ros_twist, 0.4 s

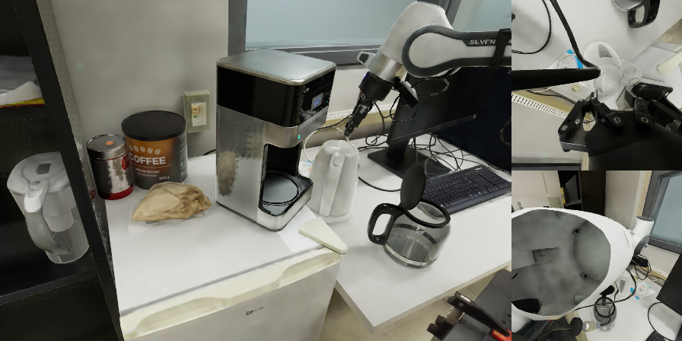R 648 -205 287, 21 22 -95, -54 84 8, 64. Camera 159 506 659, 66 -53 -54, -59 -81 7

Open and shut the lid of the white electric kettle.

twist: {linear: {x: -0.001, y: -0.001, z: -0.001}, angular: {x: -0.01, y: 0.00, z: 0.00}}
gripper: {position: 0.065}
